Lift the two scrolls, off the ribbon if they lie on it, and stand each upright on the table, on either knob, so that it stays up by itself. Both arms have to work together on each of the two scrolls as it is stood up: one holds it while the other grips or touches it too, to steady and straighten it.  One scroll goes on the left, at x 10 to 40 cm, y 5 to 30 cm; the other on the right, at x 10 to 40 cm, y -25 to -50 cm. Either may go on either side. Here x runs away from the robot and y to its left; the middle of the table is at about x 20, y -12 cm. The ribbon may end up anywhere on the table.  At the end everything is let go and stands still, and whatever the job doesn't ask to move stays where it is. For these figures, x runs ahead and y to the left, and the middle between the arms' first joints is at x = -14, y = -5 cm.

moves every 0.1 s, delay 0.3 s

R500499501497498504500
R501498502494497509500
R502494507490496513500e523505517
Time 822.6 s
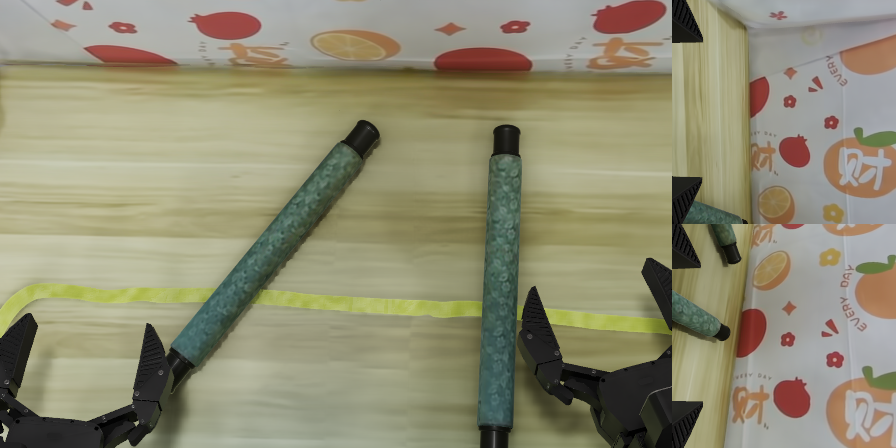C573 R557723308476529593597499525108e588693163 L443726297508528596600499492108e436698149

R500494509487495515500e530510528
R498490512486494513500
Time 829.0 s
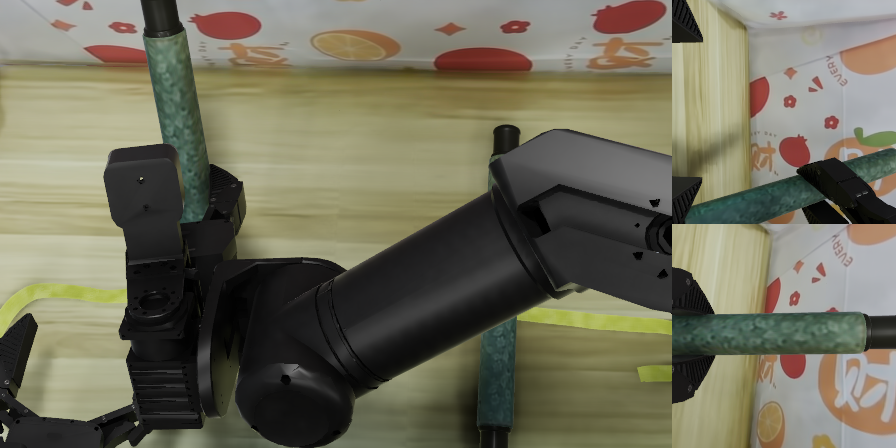C573 R466705321483566574598501521033e550629286 L442726297508528596600499492108e426696150

R492495504515484506490e523522507
R494504502513485507490 L506500507501501500500
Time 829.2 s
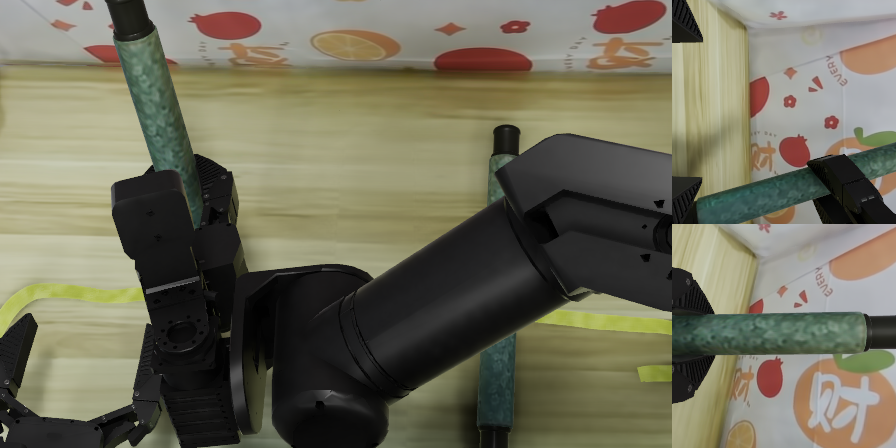C573 R463703321474558577595501531033e551629287 L443726297508528596600499492108e426696150

R493505501512484508490 L513500513501502500500
R494506503512484508490e526533504 L520499523503507500500
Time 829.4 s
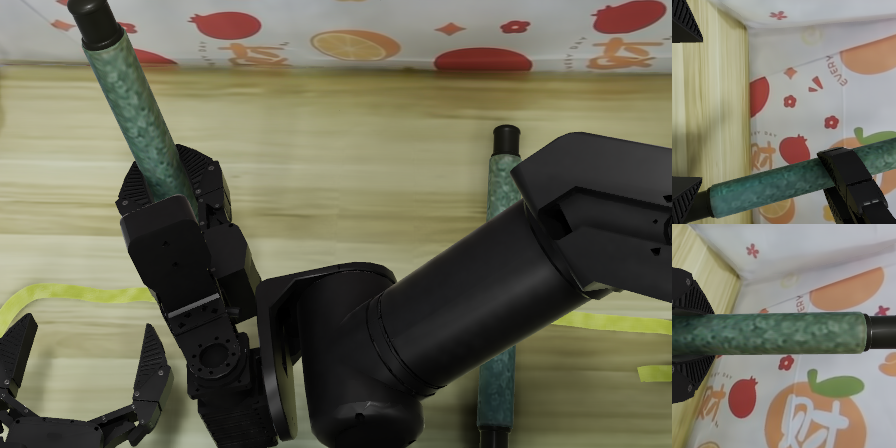C573 R460700322459544580589500546033e555632288 L443726297508528596600499492108e426696150

R496507504513484509490e529541502 L524499531505511500500
R498512503511486511490 L521499536505510500483
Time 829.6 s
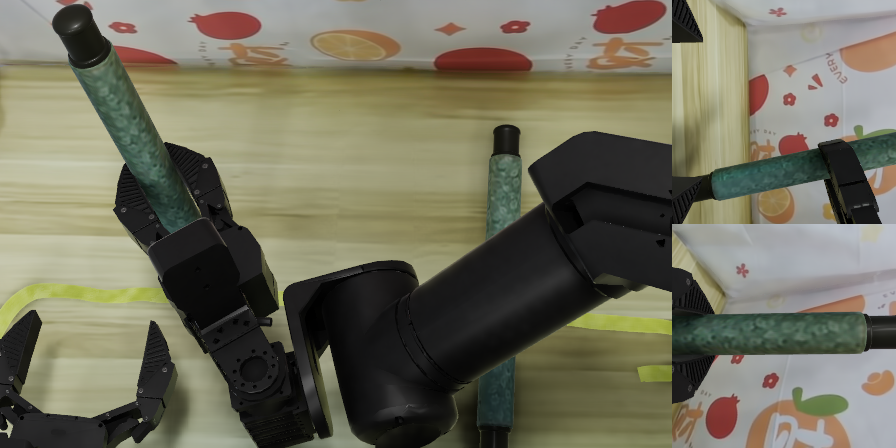C573 R458700322449536578584501555033e558635289 L444726298509527596600499491108e425697152

R498514502510486511490 L518499537504508500483
R500514502508488509490e517540494 L514499533502504501468
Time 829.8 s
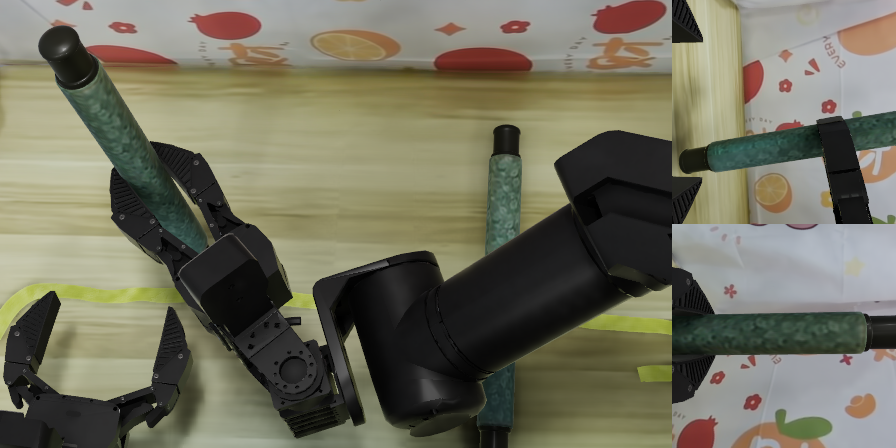C573 R455699322433521572573500568033e564643289 L450727305517524596599499483108e423702159

R504513504507491508490e517538492 L510499530501501501476
R504507504503497505490 L507498523501501500483
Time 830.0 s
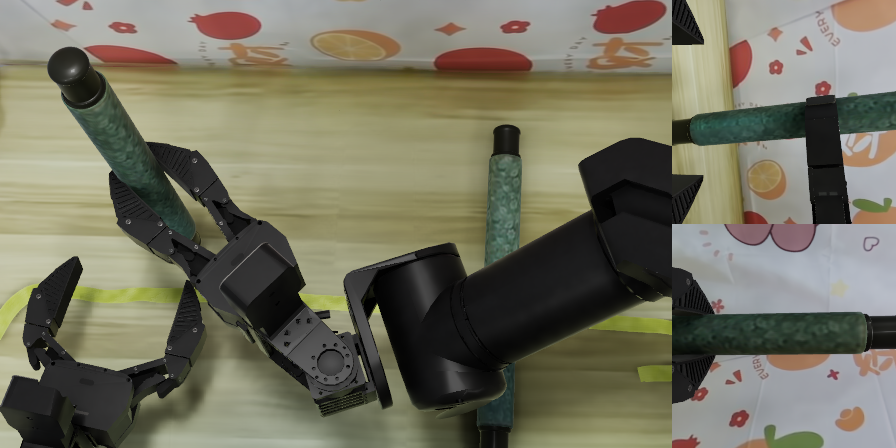C573 R453701321424509564564500577033e568651289 L454727312522521595597499477097e422706166

R503504503 L504498517500500500493
L502499509
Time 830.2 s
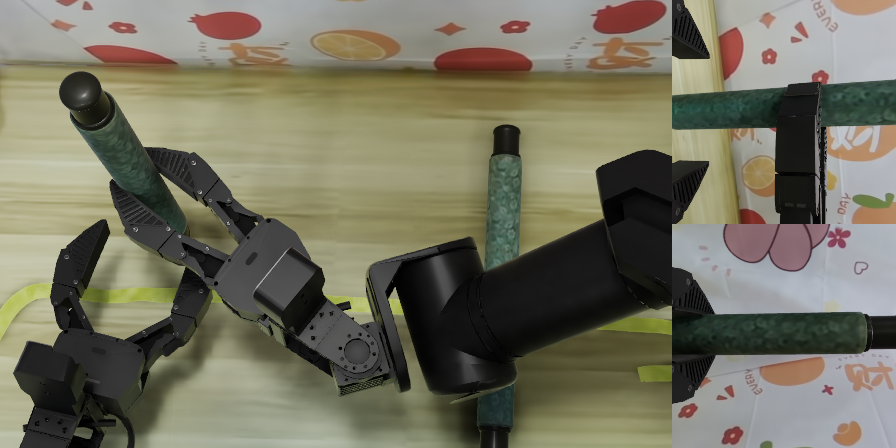C573 R453703321420503559559499580033e570656288 L456727317523521595597500476083e422709171

L501498503
hold
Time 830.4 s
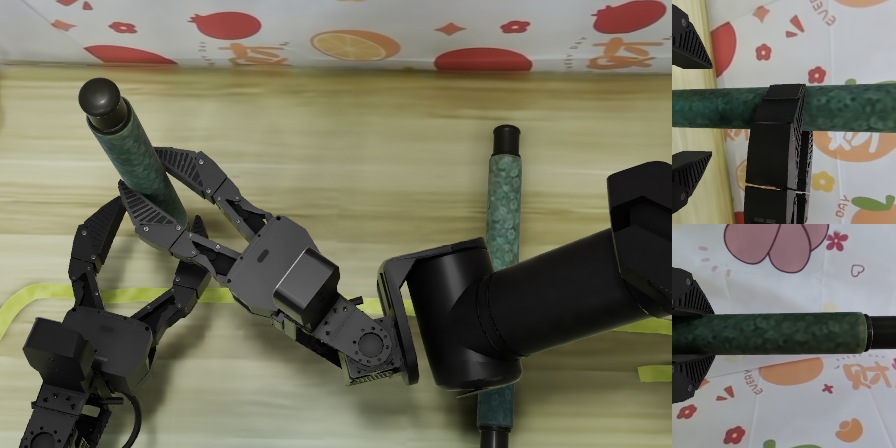C573 R454704322419500558558499581033e571660287 L457727321524521595597500476073e422711175

hold
hold
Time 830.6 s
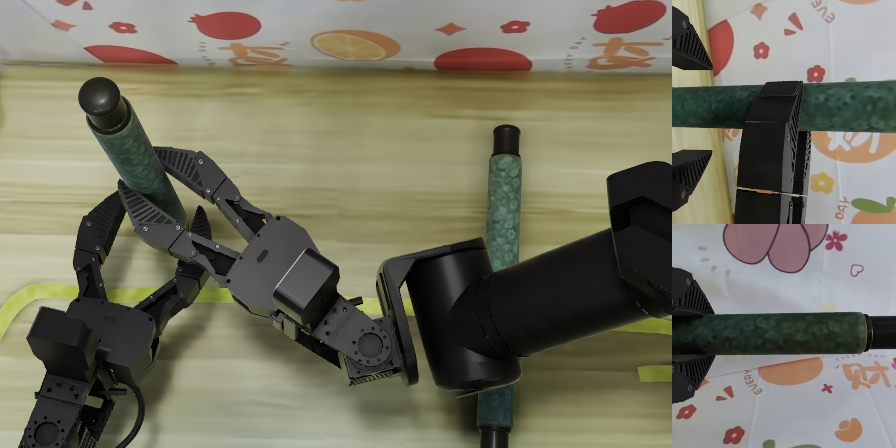C573 R454704322419500558558500581033e571660287 L457726323523521595597500476071e423712177

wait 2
R500501500 L499500501500500500460
L497500501500500500460
L498501501500500500468
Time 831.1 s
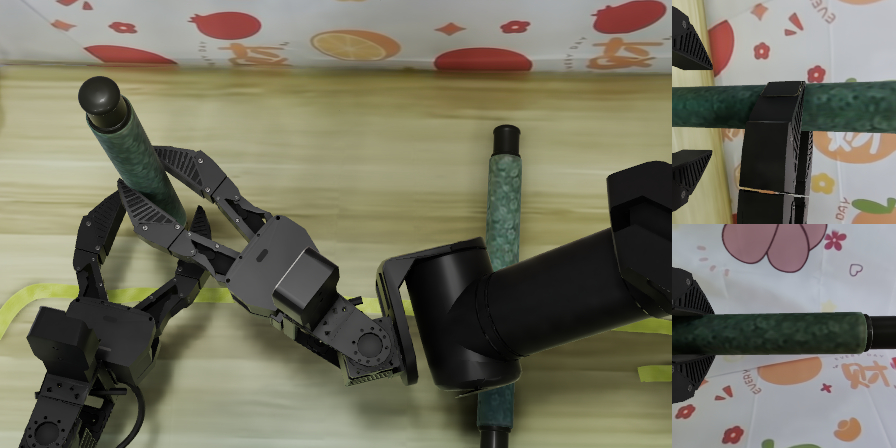C573 R454704322419500559559500581033e571660287 L457726323523521595597500476071e423712177

L498501500500500500487
R500502500e506507498 L499500500
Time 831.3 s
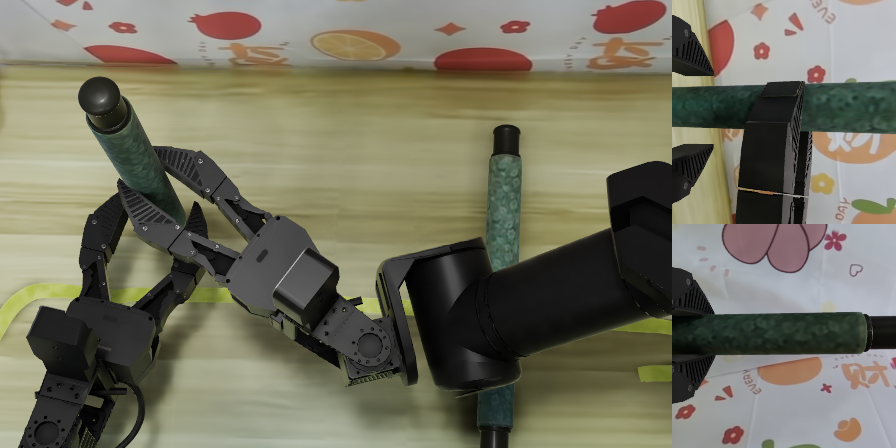C573 R454704322419500559559500581033e571660287 L457726323523521595597500476043e423712177

R500503500e507509497 L499501500
R500505500 L500504500
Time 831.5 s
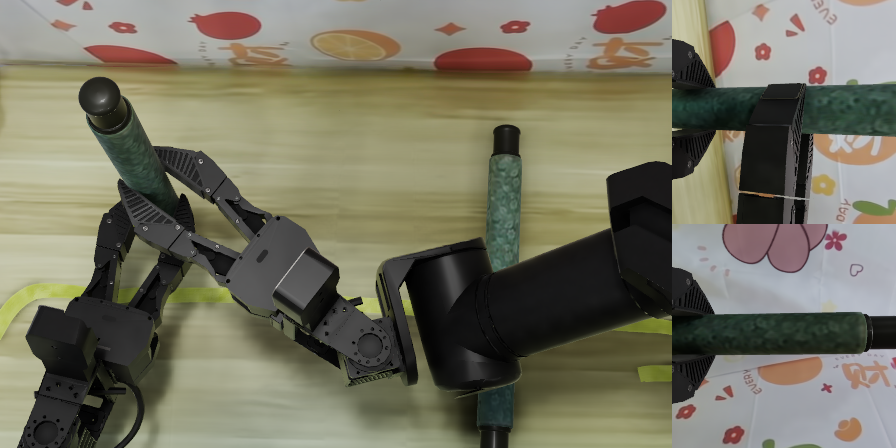C573 R454704322419500559559500581033e572661287 L457727323523521595597500476033e423712177

R500506500 L500505500
R500507500 L500506500
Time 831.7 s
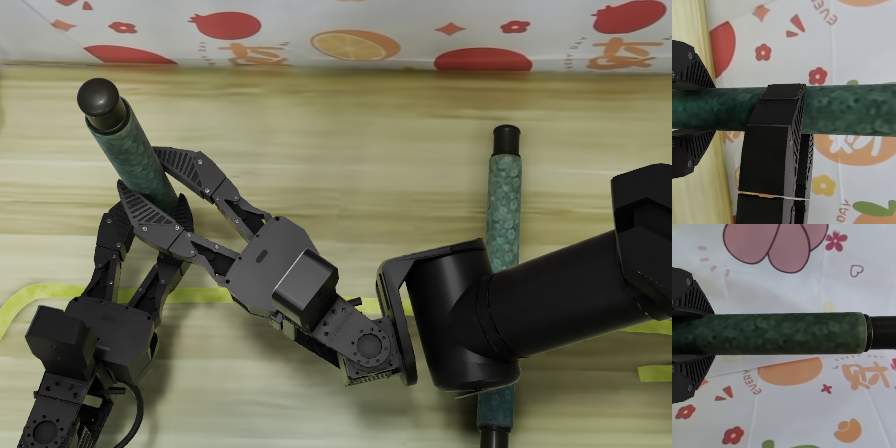C573 R454705322419500559559499581033e572662286 L457727323523522595597500476033e423712177

R500507500 L500506500
R500507500 L500505500
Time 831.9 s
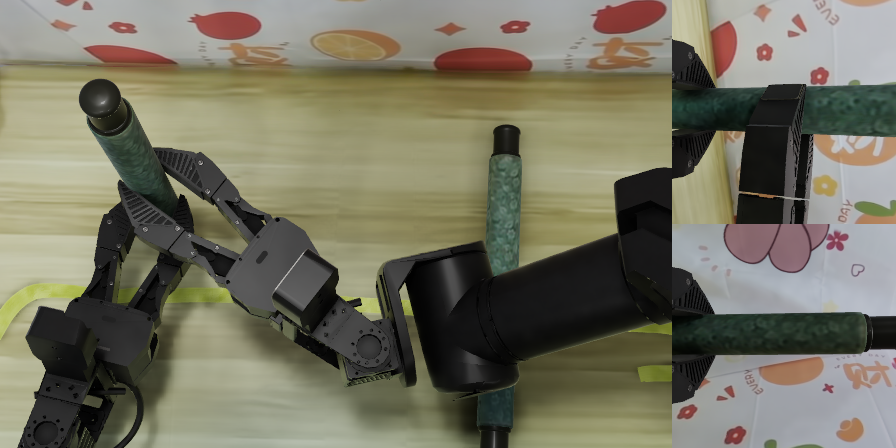C573 R454705322419500559559500581033e573663286 L457728323523521595597500476033e423712177

R501506500e505509496 L500505500
R501506500e506510496 L500504500
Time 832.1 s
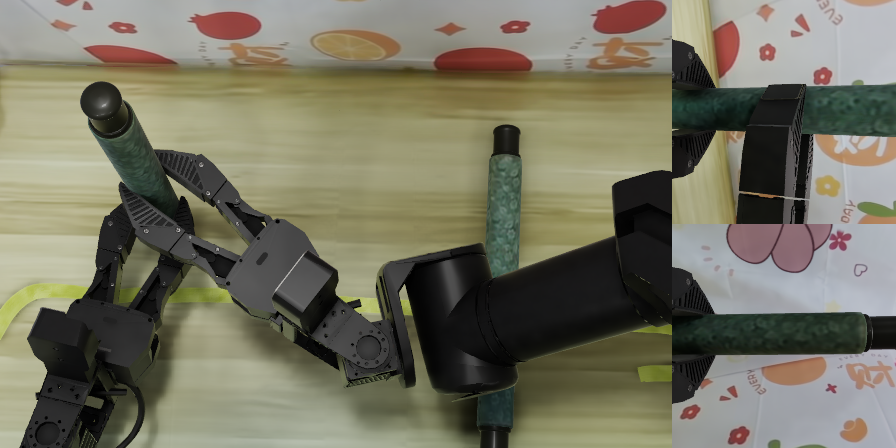C573 R454707322419500559559500581033e572664286 L457729323523521595597500476033e423712177

R501506501 L500504501
R500505501 L500504501
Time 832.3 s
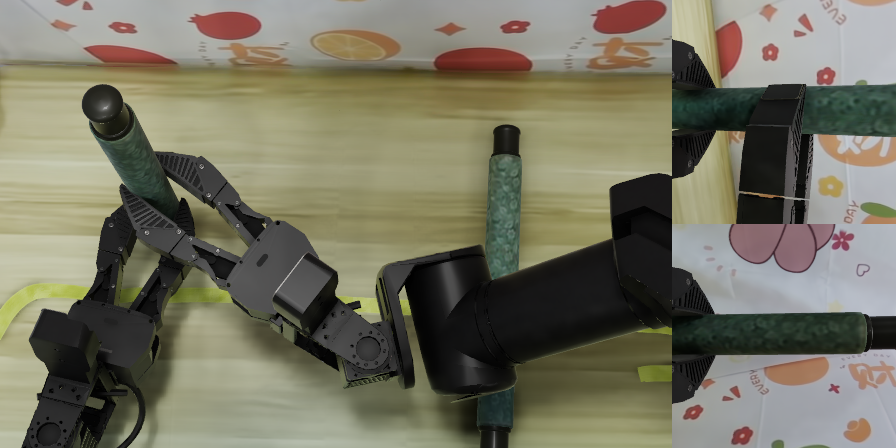C573 R454708322419500558558499581033e573666285 L457730323523521595597500476033e423712177

R500505500 L500504500
R500507500 L500506500
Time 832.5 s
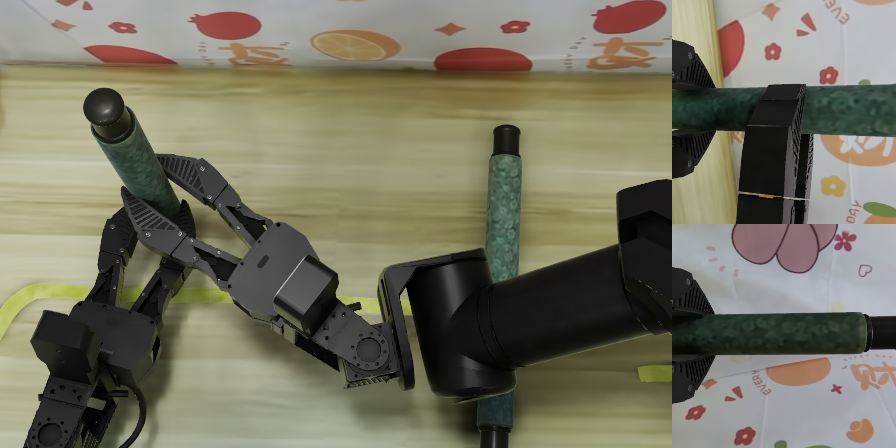C573 R454709322419500559559500581033e574667285 L457731323523522595597500476033e423712177

R500500500 L500500500
R500500500500500500490 L500500500500500500500
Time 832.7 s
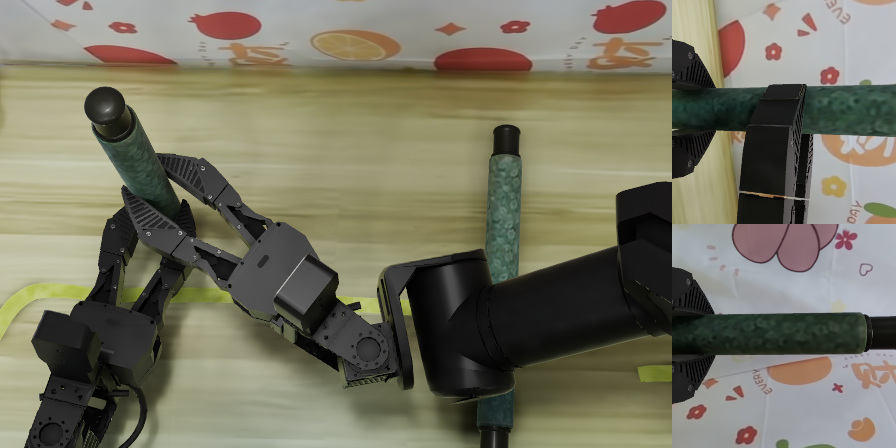C573 R454709322419499559559500581033e573668284 L457731323523521595597500476033e424712177

hold
hold
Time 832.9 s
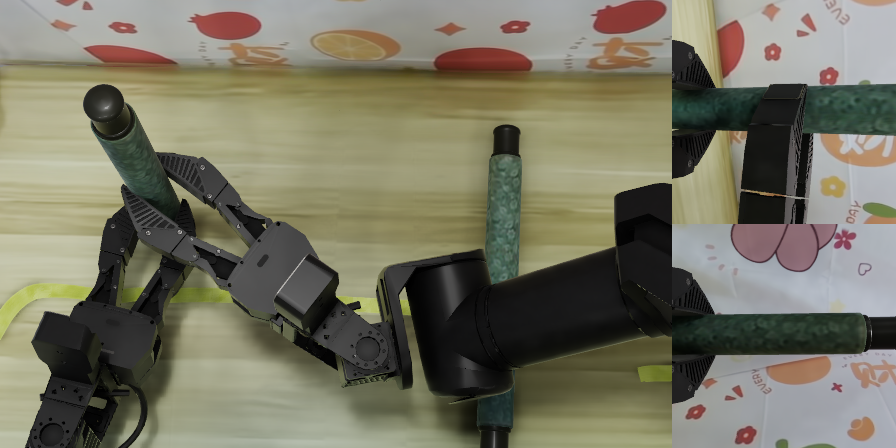C573 R454709322419499559559500581033e573668284 L457732323523521595597500476033e424712177

hold
hold
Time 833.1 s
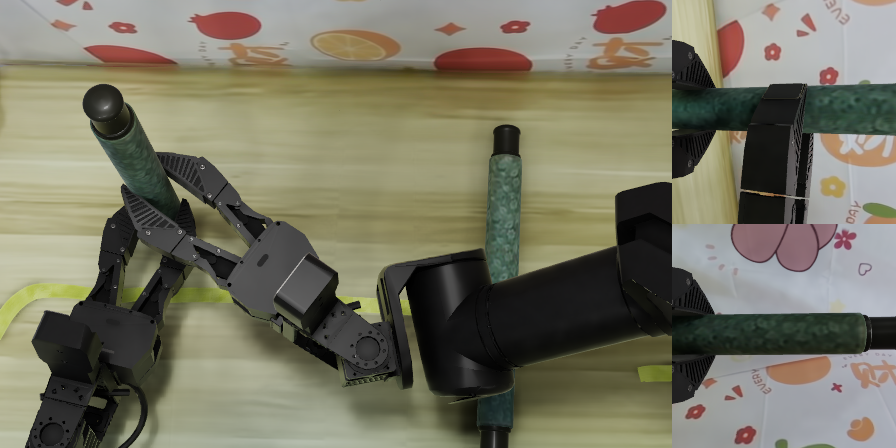C573 R454709322419499559559500581033e573668284 L457731323523521595597500476033e424712177

R500501500500500500514 L500500500500500500513
R500501500500500500513 L500500499500500500513
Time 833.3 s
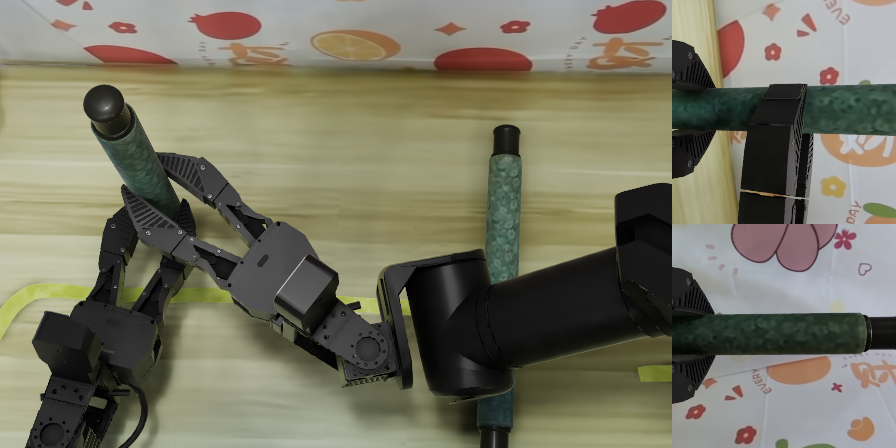C573 R454709322419499559559500581033e573668284 L457732323523520595597500476033e424712177

R500501499500500500528 L500500499500500500527
R500500499500500500521 L500500499500500500521
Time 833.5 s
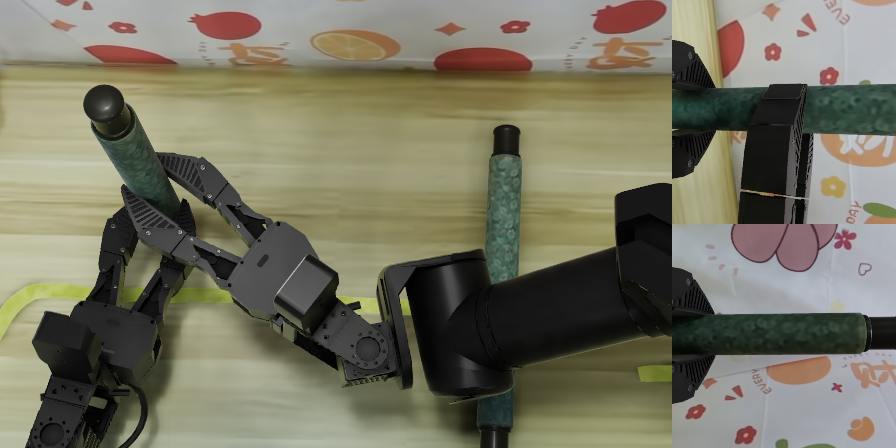C573 R454709323419499559559500581034e573668284 L457732323523520595597500476035e424712177

R508500494500500500524 L498499494500500500520
R515500489500500500516 L497499488500500500511
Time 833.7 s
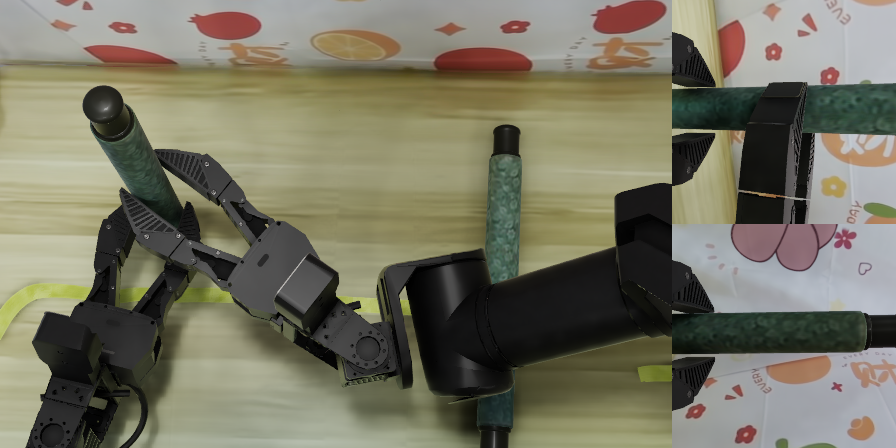C573 R454709322419499559559500581048e573668284 L457732323523521595597500476049e424712177

R528501486498501499519e529499496 L494500478500500500515
R536500483497502498513e537497494 L492499471500500500511
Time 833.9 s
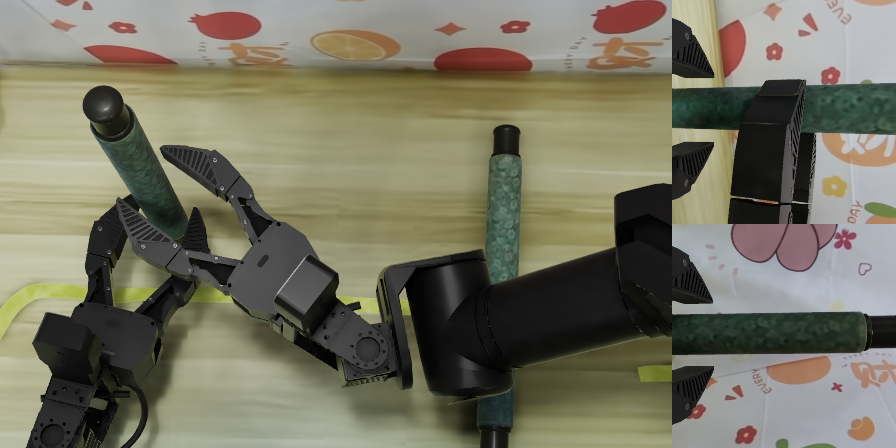C573 R455709321419498559559500581063e574668284 L457732322523521595597500476063e424712176

R547503482489506495508 L491500468500500500507
R554506480482509492500 L491498468
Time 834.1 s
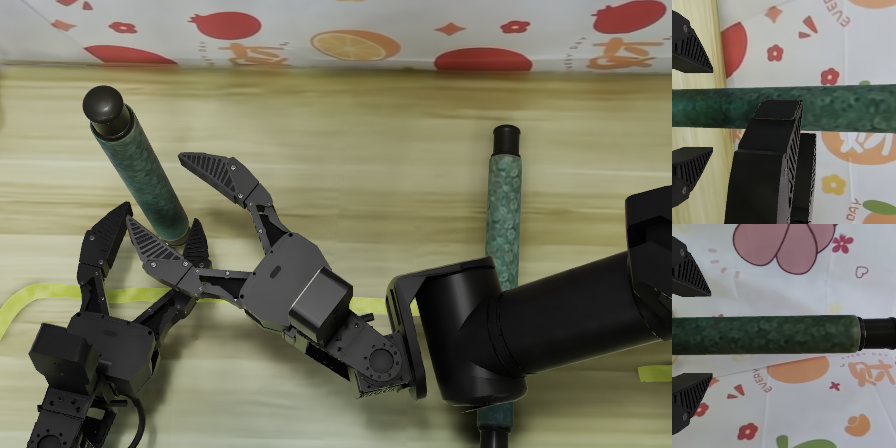C573 R458709319419499559559500581072e577668284 L456731319523520595597500476068e423711174

R555504482480510491500 L491497467
R553505485480511491500 L492495468
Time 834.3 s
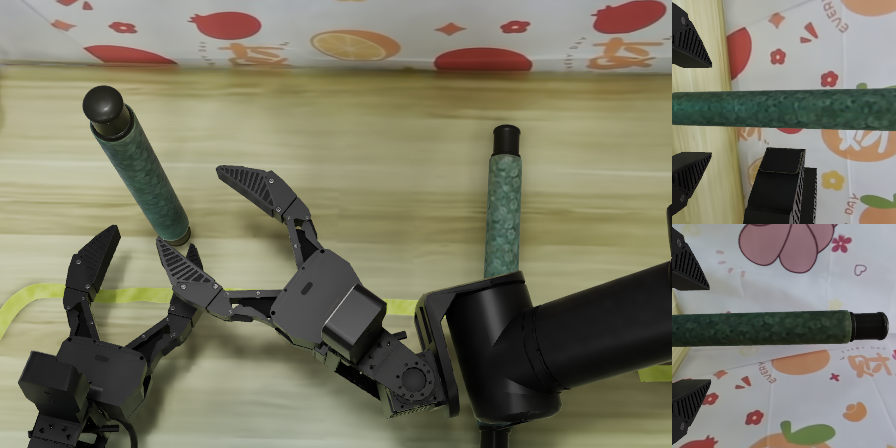C573 R469710315422506562562504578082e588665282 L454731312523520595597500476077e422707166

R550505488480511491500e545479479 L494495475
R548506490480510491500e544481475 L495494482
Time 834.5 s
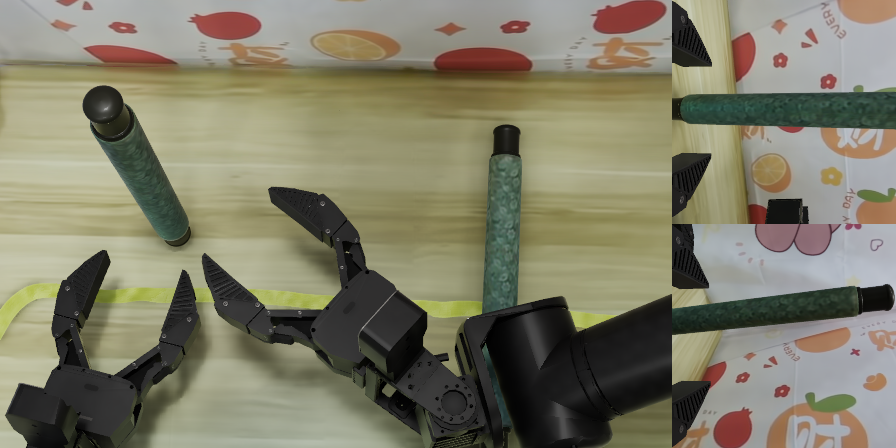C573 R481712311428522566569511572082e597659281 L452730305523520595597500476077e422703161

R546504493480511492500 L497496491
R544505494481511492500 L499499497
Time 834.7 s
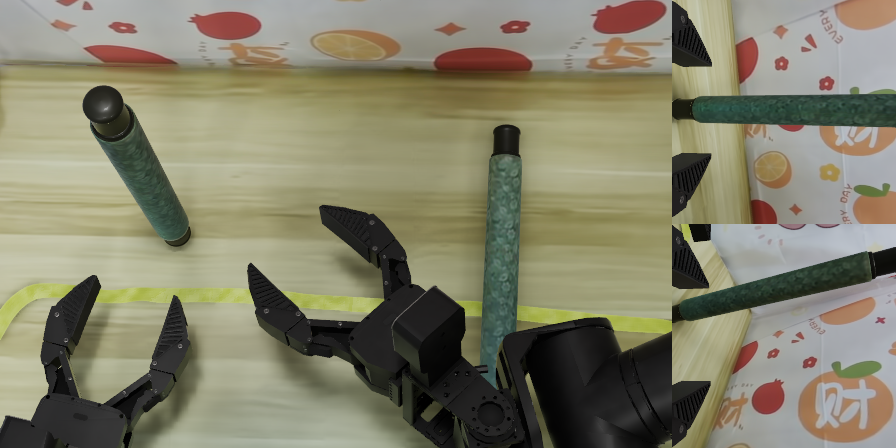C573 R489714309434533567574515566082e603655278 L451729301523520595597500476077e422700157

R541505496482511492495
R540507498481511492495
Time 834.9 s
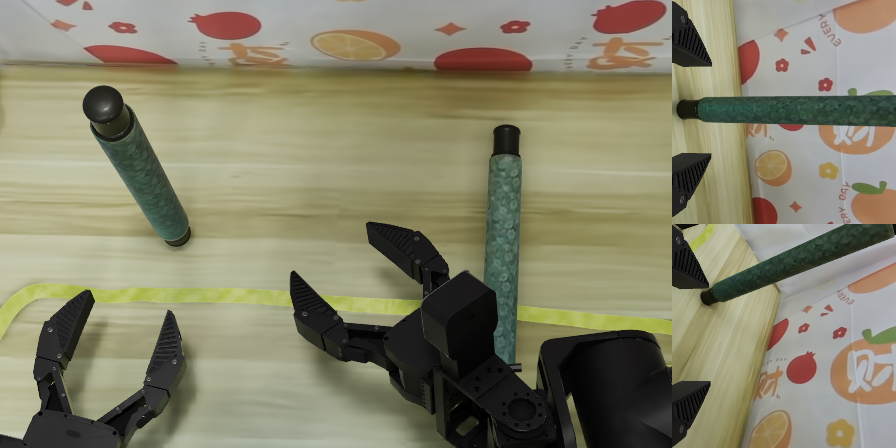C573 R499716307442549565580519557082e612651273 L451728298523520595597500476077e421697154

R538507500481511491492e518486482
R536507501482510491495e513490485
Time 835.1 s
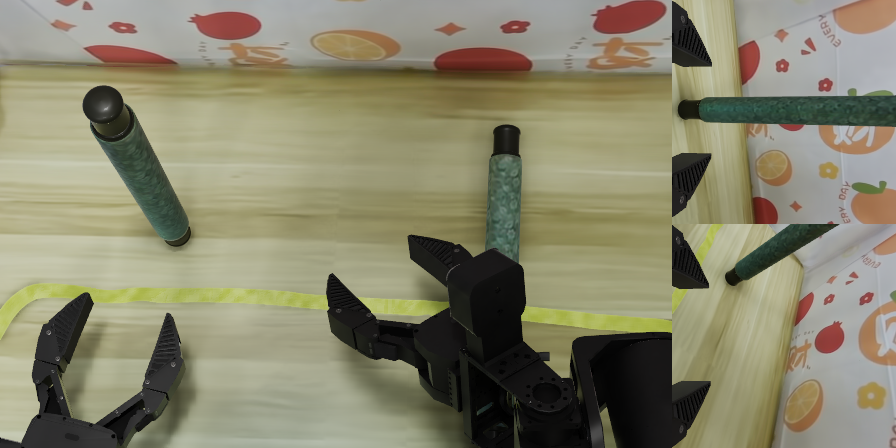C573 R511720304453565560587522544081e618645269 L451728297523520595597500476077e421697154

R534509503482511492494
R534511504482512491500
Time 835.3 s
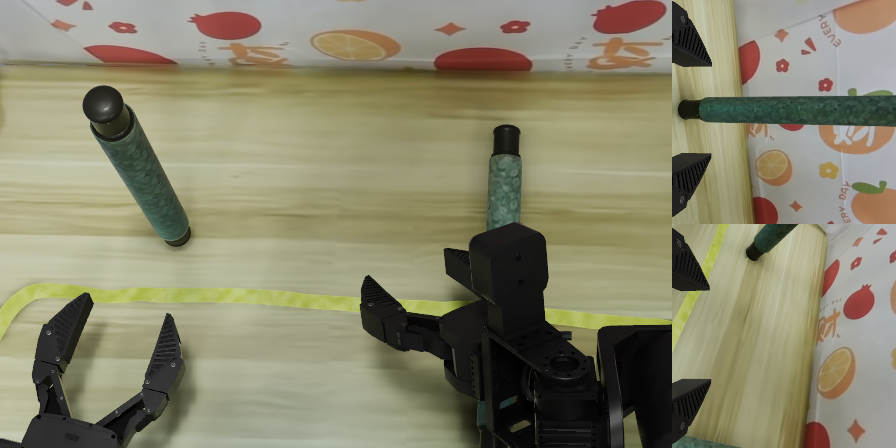C573 R520723303463577552592521533077e622642265 L451728297523520595597500476077e421697154

R530513504482511491500
R527515504481510491500
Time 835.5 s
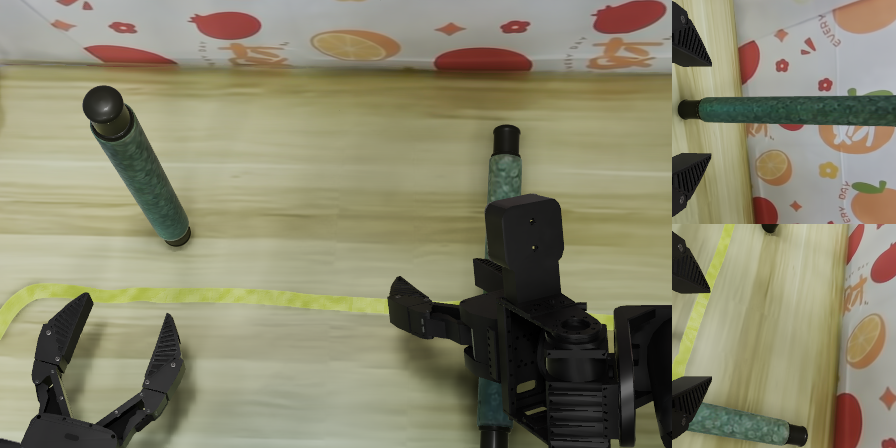C573 R525725302470584544595520526074e623641264 L451728297523520595597500476077e421697154

R523519504481511491500
R519521505481511491500
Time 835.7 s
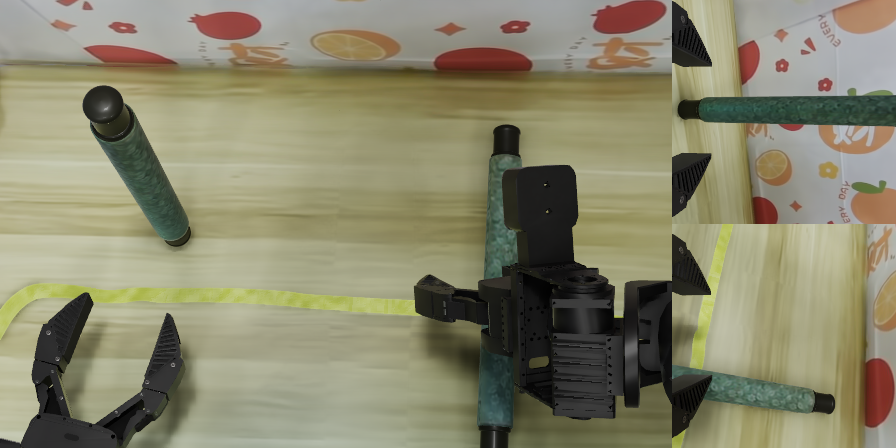C573 R533729302481593530598516512071e622638264 L451728297523520595597500476077e421697154

R512520502485508492500
R506516503490506494500e485513514
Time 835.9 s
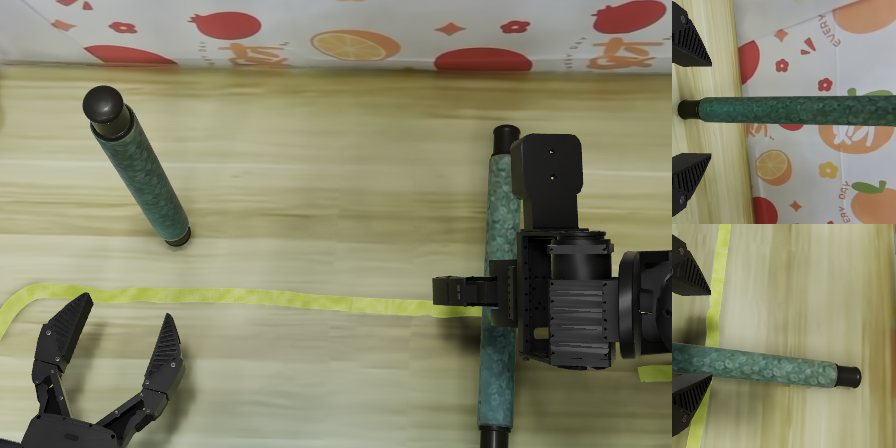C573 R538732302488597520599512505071e620637266 L451728297523520595597500476077e421697154

R502509500494503497500e493512506
R499504499
